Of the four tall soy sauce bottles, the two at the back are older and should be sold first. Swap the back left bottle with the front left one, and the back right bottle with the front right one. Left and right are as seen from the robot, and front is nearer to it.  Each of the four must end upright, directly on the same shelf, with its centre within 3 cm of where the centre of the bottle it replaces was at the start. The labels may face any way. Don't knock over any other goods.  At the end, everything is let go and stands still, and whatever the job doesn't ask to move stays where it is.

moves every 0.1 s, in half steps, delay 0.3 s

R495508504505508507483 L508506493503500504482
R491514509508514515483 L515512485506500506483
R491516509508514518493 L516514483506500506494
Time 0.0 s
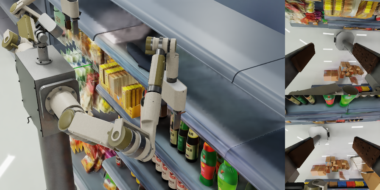C532 R525740578500600501545501411084 L410740787503600495551494414084

R489516508508514518500 L516514483505500507500
R487514507507516517500 L516516483505502507500
R486514509507516517500 L516518483506502506500
R493510505506508510500 L510510490
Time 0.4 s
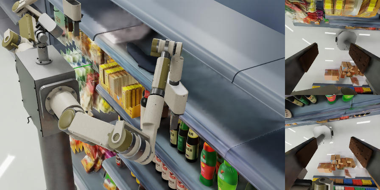C532 R523742580490599508533511406069 L412742784498600499552500415068

R493508505505508512500 L510510490503500504500
R489510508507512517500 L515514485504500505500
R487512507507514517500 L516516483506502506500
R491508504504508509500 L508510489
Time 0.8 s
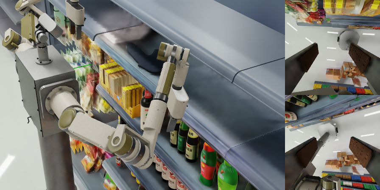C532 R522744581481597515522519404069 L415745782495600503552505415068

R493508505505508512500 L508510489503502504500
R489510508507512517500 L514514487504500505500
R489514508508514518500 L516518483506502506500
R493508505503508511500 L508510489
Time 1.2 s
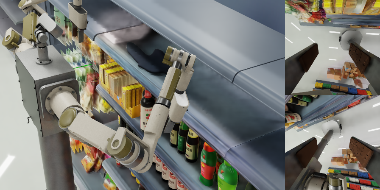C532 R520746583474594521511525404069 L417748780491599507551510415068

R491508504503508511500 L508510489503500504500
R489510508508512515500 L514516487504500505500
R489512508508514518500 L516518483504502505500
R493508505505506512500 L508510489
